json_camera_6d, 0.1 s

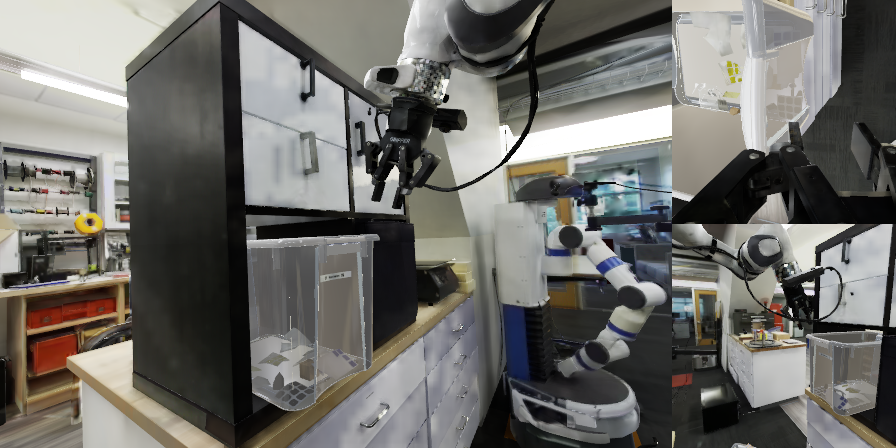R 91 -44 528, -23 95 23, 71 33 -62, 41. Camera 337, -5 -100 4
{"arm": {"position": [0.091, -0.044, 0.528], "rotation": [0.662, -0.019, 0.749, 0.712, 0.326, -0.622], "gripper": 0.041}}

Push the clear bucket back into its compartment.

{"arm": {"position": [0.088, -0.044, 0.521], "rotation": [0.662, 0.000, 0.749, 0.712, 0.312, -0.629], "gripper": 0.040}}
